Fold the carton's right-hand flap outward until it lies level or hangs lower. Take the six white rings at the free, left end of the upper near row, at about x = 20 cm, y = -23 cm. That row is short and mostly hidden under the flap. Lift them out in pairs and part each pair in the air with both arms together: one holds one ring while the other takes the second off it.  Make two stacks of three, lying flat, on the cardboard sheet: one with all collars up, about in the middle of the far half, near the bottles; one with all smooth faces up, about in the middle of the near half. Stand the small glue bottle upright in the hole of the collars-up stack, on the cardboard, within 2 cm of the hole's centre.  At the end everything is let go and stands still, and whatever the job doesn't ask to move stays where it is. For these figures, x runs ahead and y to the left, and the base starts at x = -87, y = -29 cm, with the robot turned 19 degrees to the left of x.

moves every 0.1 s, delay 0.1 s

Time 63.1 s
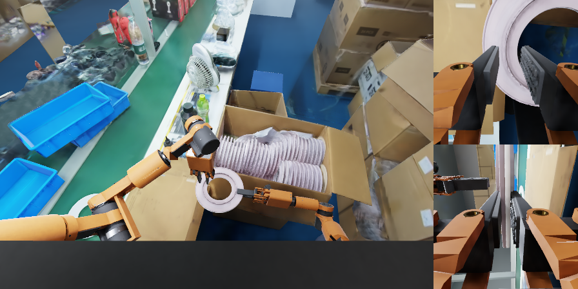C554 R519697335402505520504600498008e582646261 L485690343503600500598497481022e427629294 E500554

L500520500
L500510500500500500477
L500503500500500499477
L499500500500500500487
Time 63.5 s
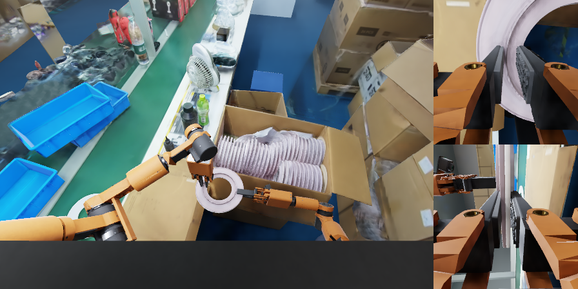C554 R519698335402505520505600498008e582646261 L485697343504600500598496480011e425630294 E500554

L499501499500500500492
L500501499500500500492
L500501500500500500492
R500501500499500500509 L497500501
L494499501
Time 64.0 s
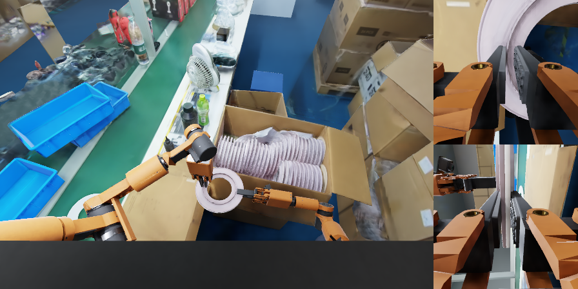C554 R519698335402505520505600498008e582646261 L485697343505600500598495480008e424630294 E500554

L488499502e485499506
L483500503e481500506
L479501504
L477502505
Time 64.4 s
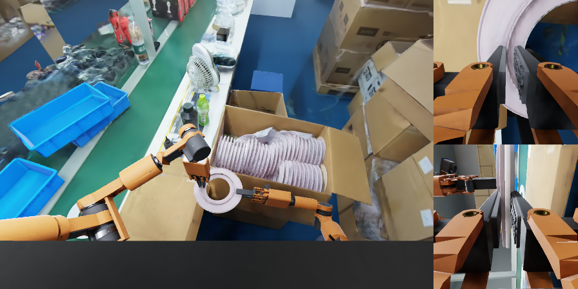C554 R518697335402504519504600498009e581646262 L481697342506600499598494479008e419630295 E500554

L479502505
L482501504
R500501500500500500490 L481501504
L478501504
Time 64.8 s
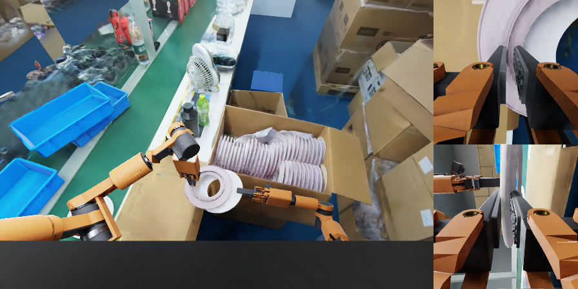C554 R519697335402505520504600498007e582646262 L472697345504600499598496480008e412631295 E500554

L463501507500499501493
L450501509500500502493
L441501511501500502493
L438501512501500502493
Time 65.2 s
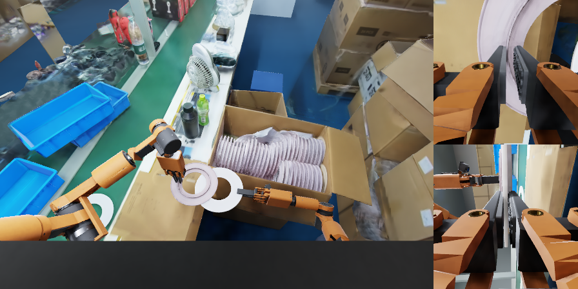C554 R519697335402505520505600498004e582646262 L455697348503600500598497480008e401632295 E500554

L444506513
L453510514500499502493
L469525520
L483538525
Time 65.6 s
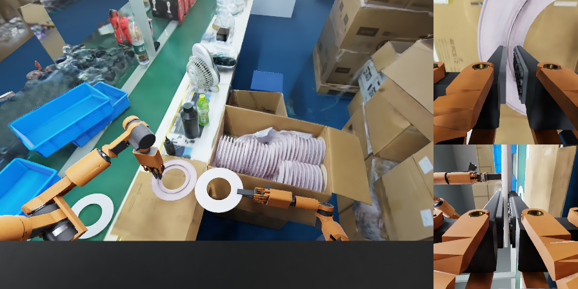C554 R519698335402505520505600498004e582646262 L434701354500600500598500480007e389630294 E500554

L492544526
L496546527
L498534521
L500522514
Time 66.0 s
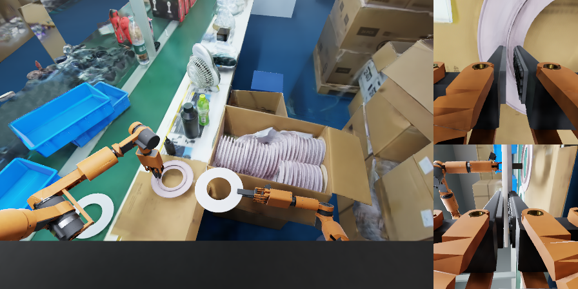C554 R519697335402505520504600498004e582646262 L429720364500600499598500481007e392628298 E500554

L501510507
L500502502
hold
hold
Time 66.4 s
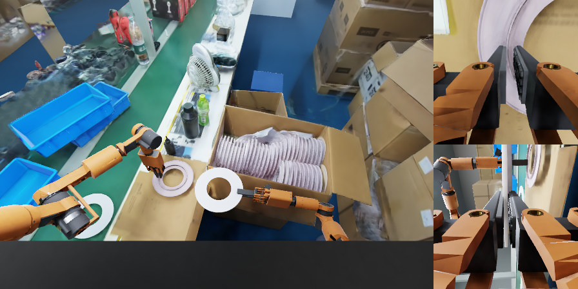C554 R519697335402505520504600498004e582646262 L429724367500600500598500481007e395627300 E500554

hold
L500502500
L500504500
L500505500
L500504500
L500504500
L500504500
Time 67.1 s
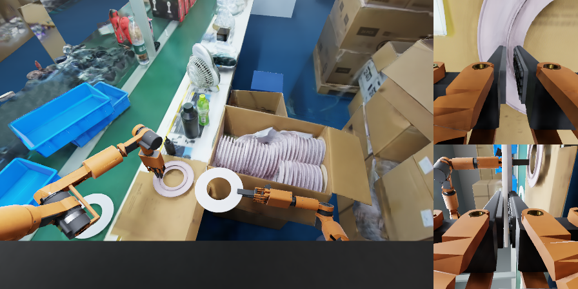C554 R519697335402505520504600498004e582646262 L430725367500600500598500481007e395627300 E500554

L500504500
L500505500
L500504500
L500503500
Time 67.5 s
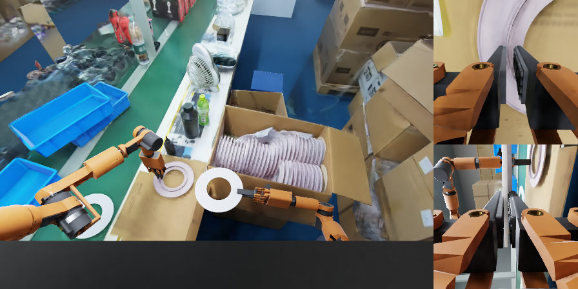C554 R519697335402505520504600498004e582646262 L430727367500600500598500481007e396627300 E500554

L500503500
L500503500
L500503500
L500503500
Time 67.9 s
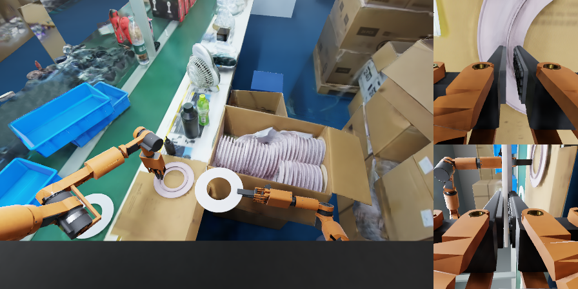C554 R519697335402505520504600498004e582646262 L430728367500600500598500481007e396627300 E500554

L500503500
L500503500
L500500500
L500500500
